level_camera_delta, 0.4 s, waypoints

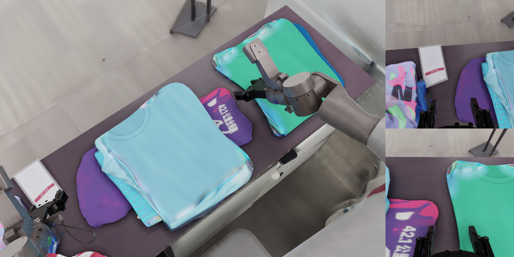R 154 894 552, -37 77 52, 81 0 58, 56. L -315 772 188, -23 76 60, 85 -14 50, 56. Camera 943, 0 90 43, 100 0 0

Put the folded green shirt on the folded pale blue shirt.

R501524502500501500499 L500500500
